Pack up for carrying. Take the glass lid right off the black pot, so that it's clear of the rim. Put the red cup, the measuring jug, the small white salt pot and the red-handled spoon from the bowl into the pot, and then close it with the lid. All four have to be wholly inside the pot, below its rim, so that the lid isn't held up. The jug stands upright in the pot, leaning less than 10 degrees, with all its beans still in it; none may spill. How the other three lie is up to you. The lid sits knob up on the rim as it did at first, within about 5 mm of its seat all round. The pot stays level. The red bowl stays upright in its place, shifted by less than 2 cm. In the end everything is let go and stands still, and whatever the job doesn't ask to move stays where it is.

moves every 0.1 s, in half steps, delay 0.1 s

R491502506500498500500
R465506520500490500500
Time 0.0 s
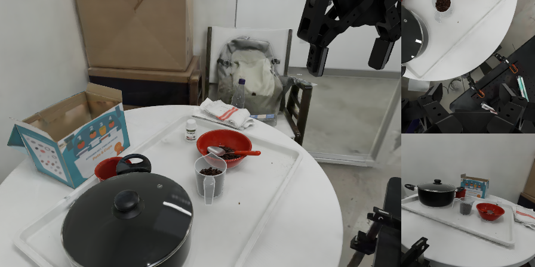C533 R549536341501600500597499524085

R422516540500478500500
R370532560500464500500
R316556571498450500500
R265588570498440500500
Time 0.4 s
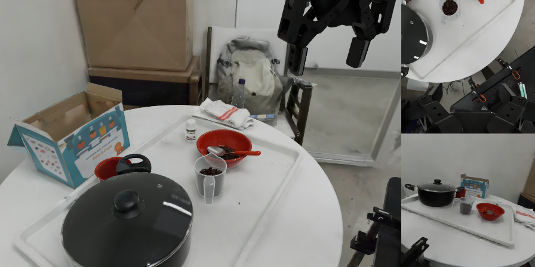C533 R539538346501600501594499534085

R304578553498450500500
R275606538498446500500
R253636518498442500500
R300616507500452500500
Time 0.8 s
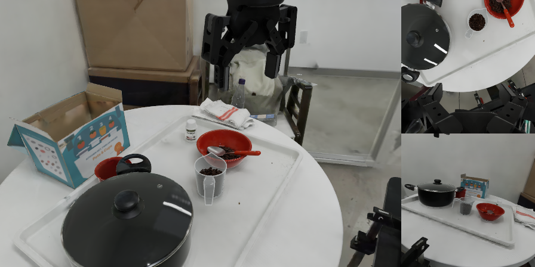C533 R513549353501600500584499554085

R280644486500448500500
R279664466500448500500
R327634466498458500500
R331646453498458500500
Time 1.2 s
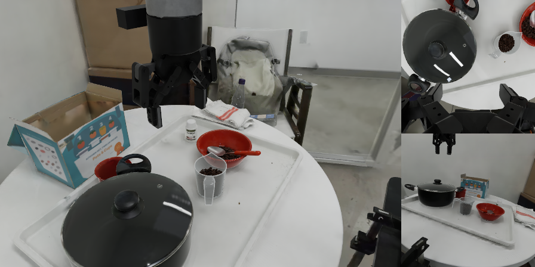C533 R486566352500600501570499571085

R352638447498464500500
R382618452498470500500
R416586462500478500500
R451554474500486500500
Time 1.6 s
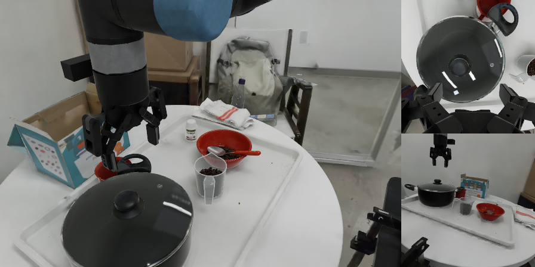C533 R470580347500600500560500580085

R473532485500492500500
R488518490
R495510495
R497508496
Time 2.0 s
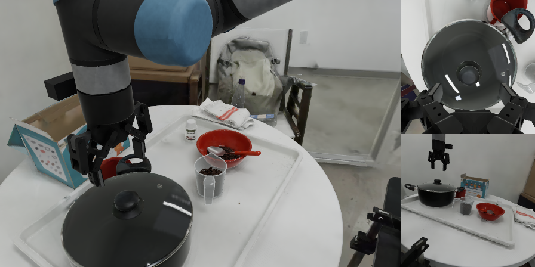C533 R467584345500600500557500582085

R499506496
R500504498
hold
hold
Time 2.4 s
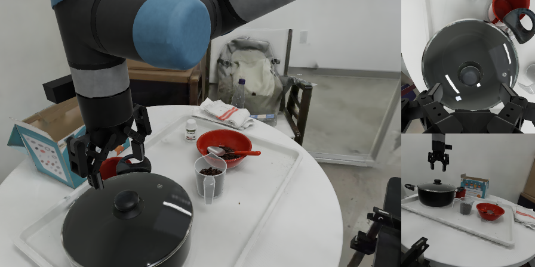C533 R466584345500600500557500582085

hold
hold
R502510500500500500477
R502522500500500500477
R504534499500500500477
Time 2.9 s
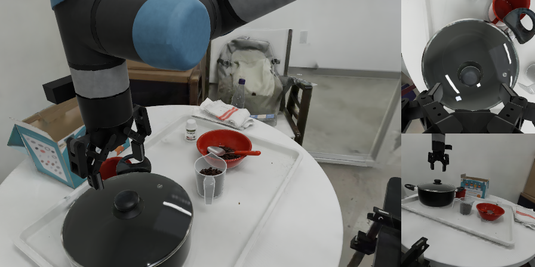C533 R466585345500600500557500582080

R504544497
R506548497500500500486
R506550497
R506540497
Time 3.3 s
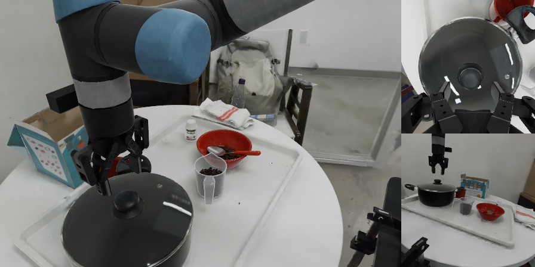C533 R467590344500600500557500582062

R504540497
R504542497
R504542497
R504542497
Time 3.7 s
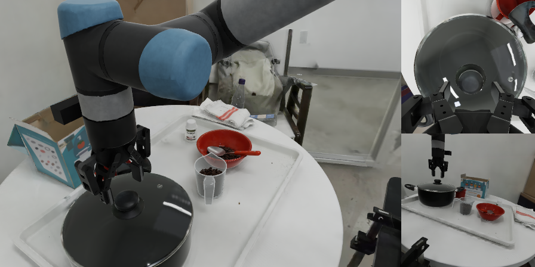C533 R467594344500600500557500582062

R502540500
R502538500
R502528500
R502522500
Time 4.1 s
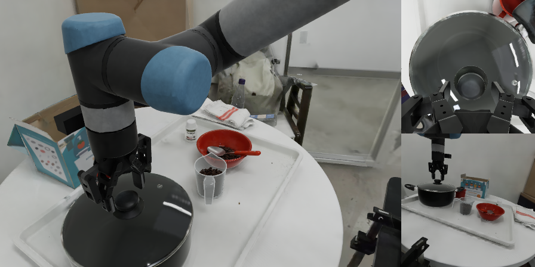C533 R467599344500600500557500582062

R504516497
R504512497
R504508497
R502506500
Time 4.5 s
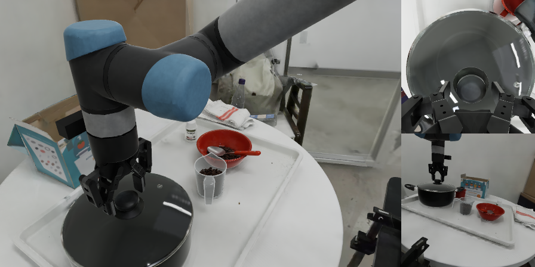C533 R467600344500600500557500582062

R502504500
R502504500500502498460
R502502500500500498460
R502502500500500498460
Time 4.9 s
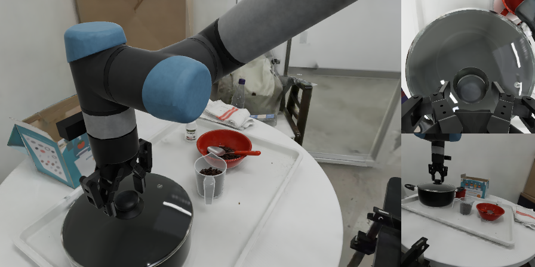C533 R467601344500600500557500582062

hold
R500498500500500500460
R500494500500500500460
R500488500500500500460
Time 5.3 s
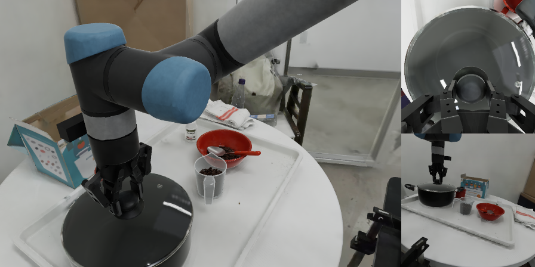C533 R467601344500600500557500582042

R500482500500500500460
R500470500
R498460500
R496448503
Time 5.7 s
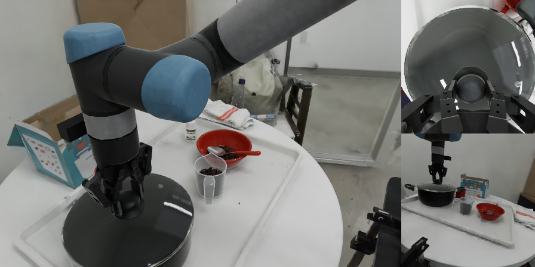C533 R468600344501600499557500582042

R496442503
R494444503
R494454503
R494464503
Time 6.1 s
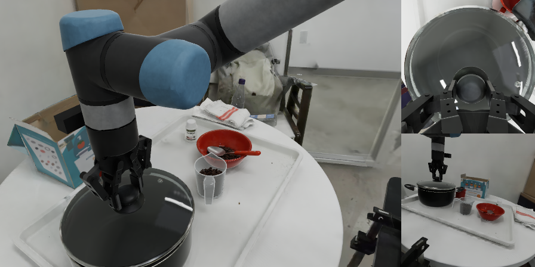C533 R468596344502600499557500582042

R494474503
R494478503
R494482503
R496488503
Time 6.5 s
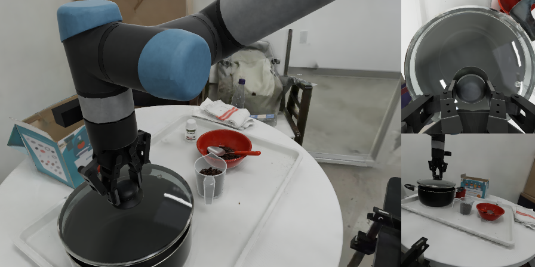C533 R467593344501600500557500582042

R498494502
hold
hold
R500504500
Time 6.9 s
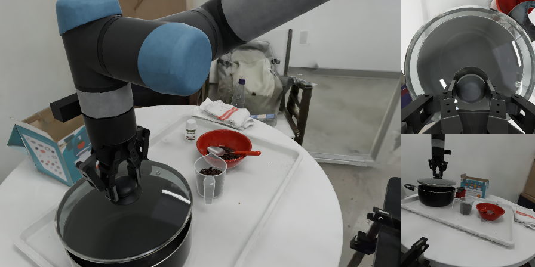C533 R467592344500600500557500582042

R500504500
R500504500
R500504500
R502504500
R502504500
R502504500
R511504504
R533502514498500502490
R570498530499500504490
R616492546501500508490
R660488557502500512490
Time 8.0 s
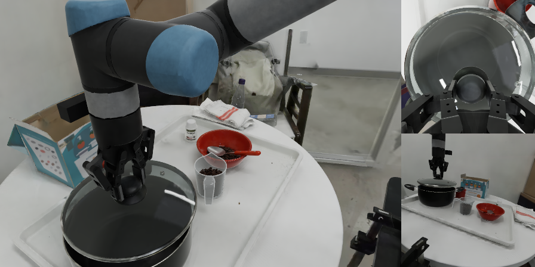C533 R474592347499600500557501582042

R701490558504498513490
R732496548505498515490
R754504532507498517490
R700504517506498513490
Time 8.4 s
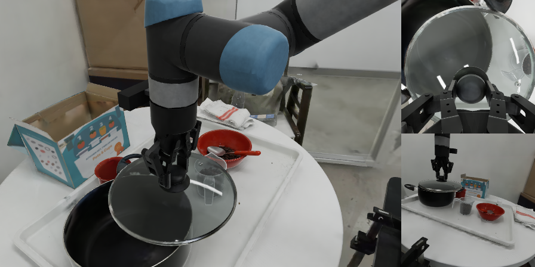C533 R497592353494600501556502583042

R701512497508498513490
R697522479510498512490
R702530462510498512490
R696538449512498512490
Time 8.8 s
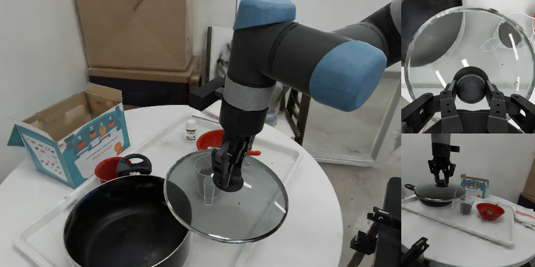C533 R522594353489599505555502583042

R674540441512498510490
R642538440512498508490
R603530451509498506490
R565520466505500505490
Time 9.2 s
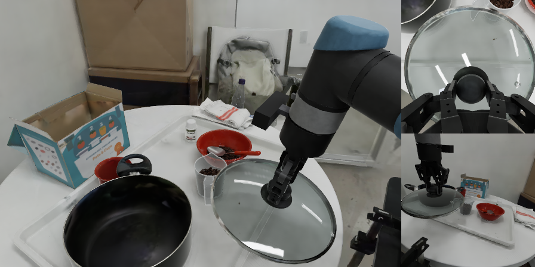C533 R542598346485598509554500584042

R537512479
R519506491
R508502497
hold
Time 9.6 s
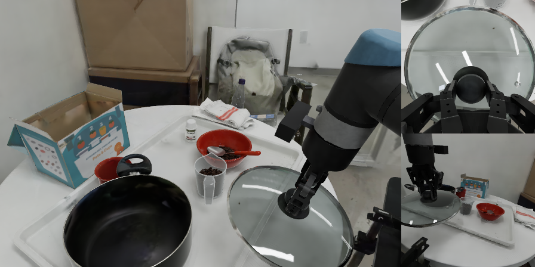C533 R546600344484598510554500584042

hold
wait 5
R500502500502496498490
R500506500502492498490
R502518500502492498490
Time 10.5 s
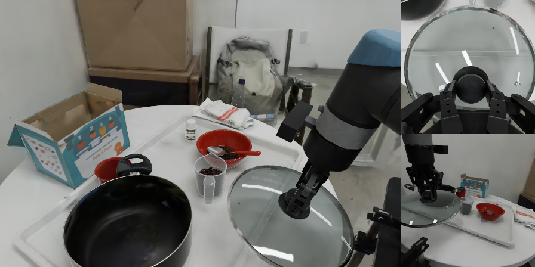C533 R546600344483598511554500584042

R502530500502494498490
R502540498
R502546498
R500550498
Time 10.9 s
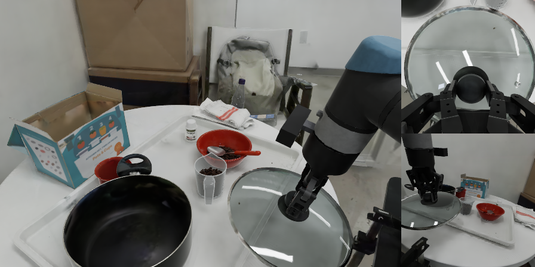C533 R546604344484598511552499585042

R499552496
R499540496
R501542496
R501542496
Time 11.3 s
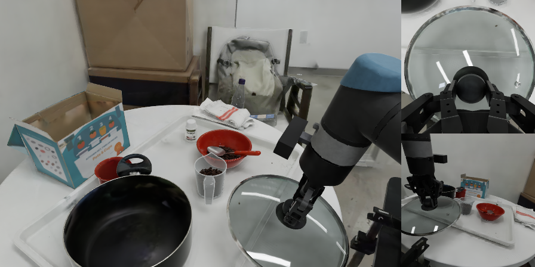C533 R546608344484598511552499585042

R501546496
R501550496
R501552496
R501552496
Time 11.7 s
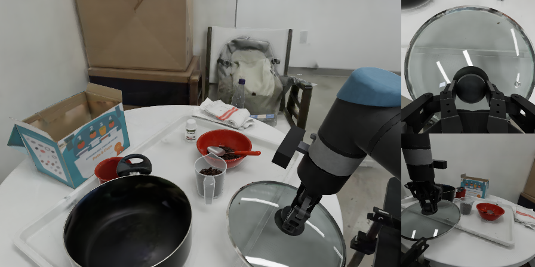C533 R546614344484598511552499585042

R501540496
R501536496
R501534496
R502528498
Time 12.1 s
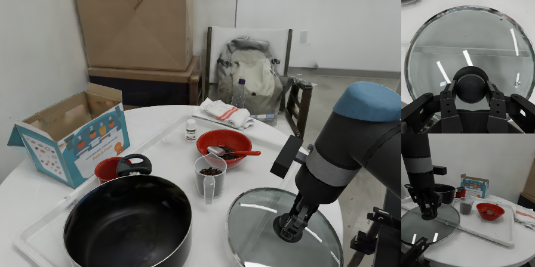C533 R546618344484598511552499585042

R502524498
R502516498
R501512496
R501508496498500500518
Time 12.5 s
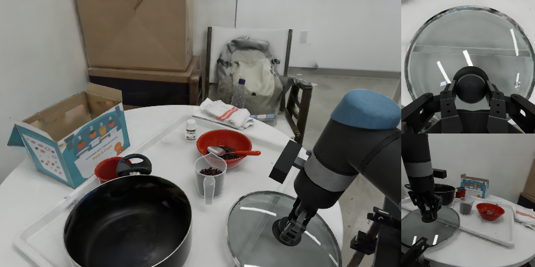C533 R546621344484598511552499586042

R501506496498500500518
R501504496498500500518
R502504498498500500518
R502502498500500500518
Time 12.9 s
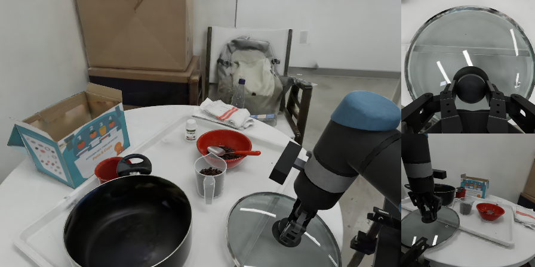C533 R546621344483598511552499586055

R502502498500500500505
hold
hold
hold
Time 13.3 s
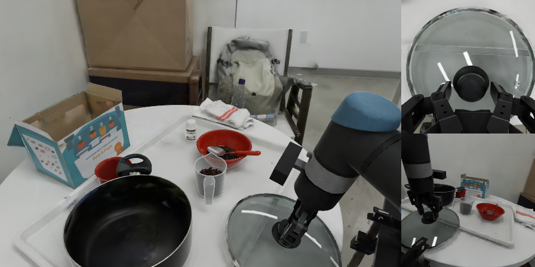C533 R546621344483598511552499586060

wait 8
R500496500
R502490500
R504478499
R506468497
R508460497
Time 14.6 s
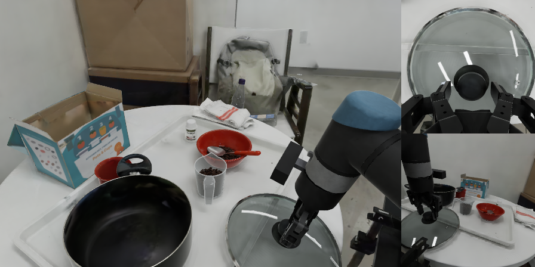C533 R547620343484598511552499586060

R508454497
R508456497
R506460497500500500480
R502462498500500500480
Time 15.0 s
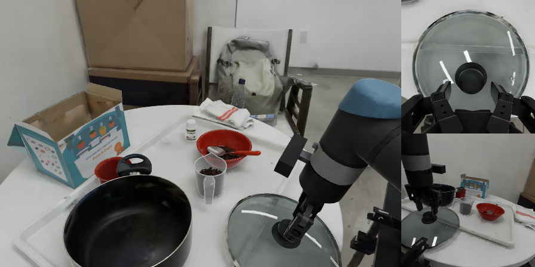C533 R548615343484598511552499586060

R500472500500500500480
R500480502
R498488502500500500488
R498492502
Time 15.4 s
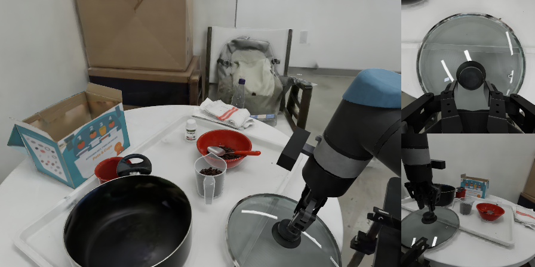C533 R548612342484598510552500586040

R498494502
R498496502
R498496502
hold
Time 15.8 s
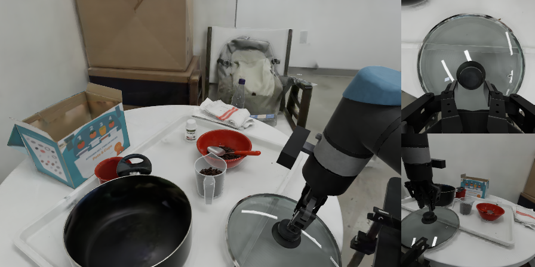C533 R548611343484598510552499586040

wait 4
R499502504
R495502517497502496500
R488502537493504493500
R483504562488506488500
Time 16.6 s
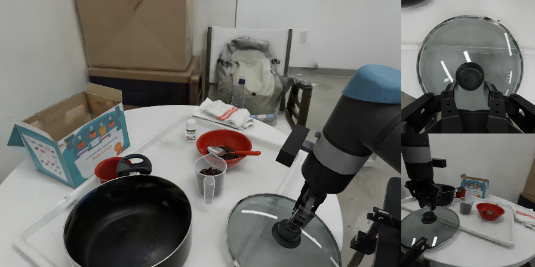C533 R547611344484598510552499585040

R475504586483508485500
R469504609478510480500
R464502628475512476500
R460502643470514471500
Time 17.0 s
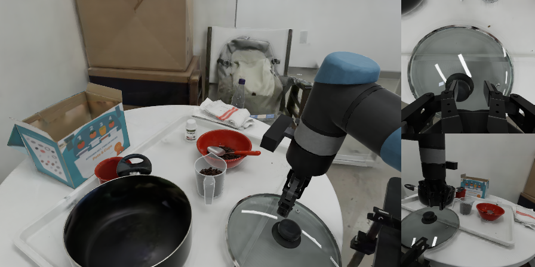C533 R544611355491600504555502583040

R456500652470516467500
R455498658467516465500
R455494658467516461500
R459492656467514461500
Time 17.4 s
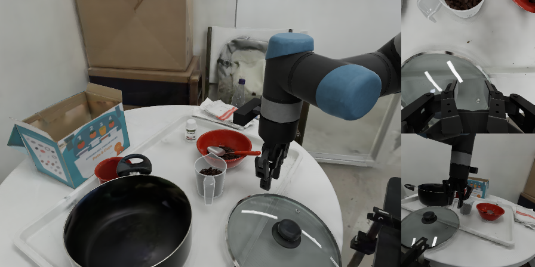C533 R539610374505600491561504579040

R462490649466514459500
R464488640468512459500
R468486628471510461500
R472484615473510462500
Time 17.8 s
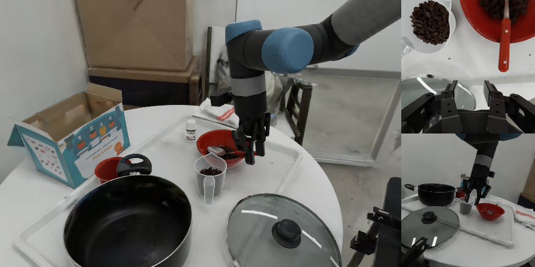C533 R534609393520595478566504575040

R477484600476508466500
R481486585478506467500
R486488570481504473500
R489490555484504478500
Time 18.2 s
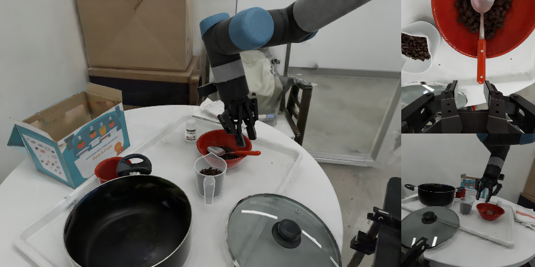C533 R531606405532589468569501572040

R493496538487502484500
R496500523492502489500
R498504511495500493500
R499506504
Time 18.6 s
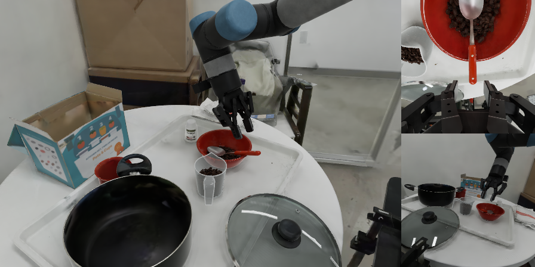C533 R531604409537585464570500571040

R500506500
R500506498
R500506498
R500506498
